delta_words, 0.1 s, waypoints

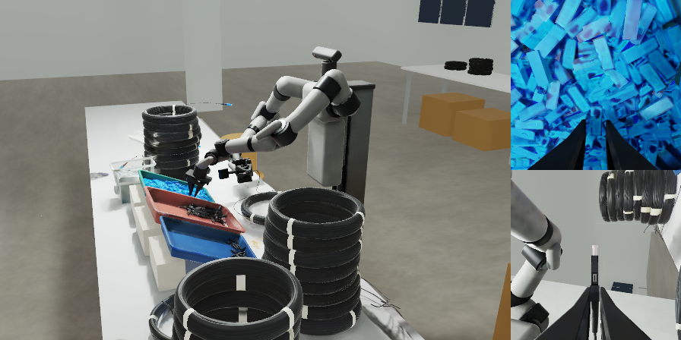R -29 686 1857, 26 -28 -92, 14 96 -26, 7. L -259 775 1825, -33 94 1, 93 32 -19, 16. Camera 844, 0 34 94, 100 0 0

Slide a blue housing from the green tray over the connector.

R right 0 tipaway 0 close 7 L left 2 down 4 near 1 tipaway 0 close 1
